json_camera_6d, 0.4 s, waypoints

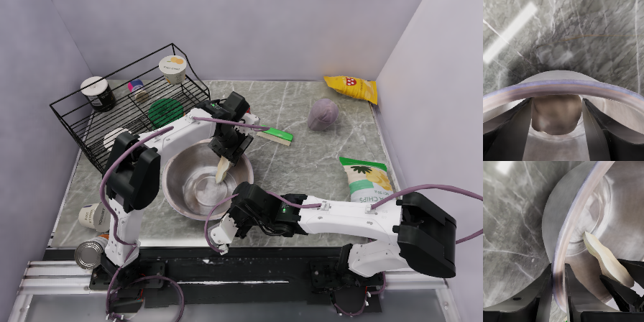R -23 135 803, -63 18 76, -53 -81 -24, 15. L -42 -12 902, 20 30 93, 77 54 -34, 56. Camera 861, 2 -51 -86
{"right": {"position": [-0.023, 0.135, 0.803], "rotation": [-0.574, 0.550, -0.606, -0.529, -0.815, -0.238], "gripper": 0.015}, "left": {"position": [-0.042, -0.012, 0.902], "rotation": [0.605, -0.786, 0.126, 0.770, 0.537, -0.343], "gripper": 0.056}}

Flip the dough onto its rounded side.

{"right": {"position": [-0.023, 0.135, 0.802], "rotation": [-0.571, 0.549, -0.610, -0.530, -0.814, -0.237], "gripper": 0.007}, "left": {"position": [-0.048, -0.007, 0.899], "rotation": [0.617, -0.773, 0.150, 0.769, 0.550, -0.326], "gripper": 0.048}}
